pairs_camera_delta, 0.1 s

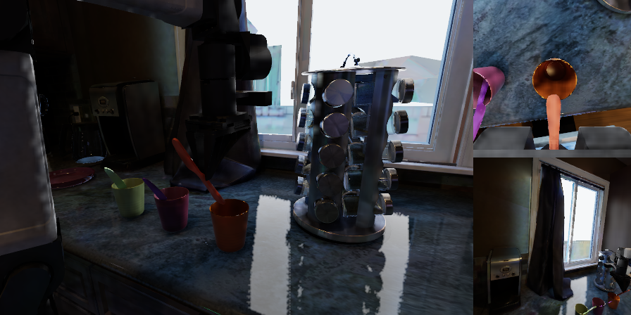R -53 24 396, 3 95 31, 80 16 -58, 10. Camera 297, -2 -97 -26

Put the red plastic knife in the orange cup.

position x=+6 y=-17 z=+7 rotation rx=+2.6 ry=+0.2 rz=-3.6 grip=-10
